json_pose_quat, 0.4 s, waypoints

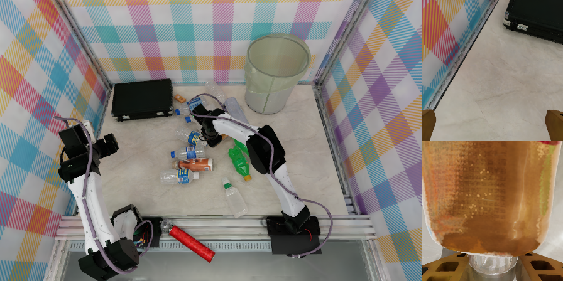R 387 13 27, 24 3 -97, -80 -56 -21, 29. L 236 416 251, 65 29 -70, 41 -91 0, 87. Camera -159 -1 970, 50 1 -87, 0 -100 -2
{"right": {"position": [0.387, 0.013, 0.027], "rotation": [0.069, -0.877, 0.465, -0.098], "gripper": 0.029}, "left": {"position": [0.236, 0.416, 0.251], "rotation": [0.079, -0.902, -0.197, -0.376], "gripper": 0.087}}

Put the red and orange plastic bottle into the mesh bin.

{"right": {"position": [0.386, 0.011, 0.060], "rotation": [0.102, -0.875, 0.461, -0.109], "gripper": 0.005}, "left": {"position": [0.237, 0.416, 0.252], "rotation": [0.079, -0.902, -0.197, -0.377], "gripper": 0.088}}
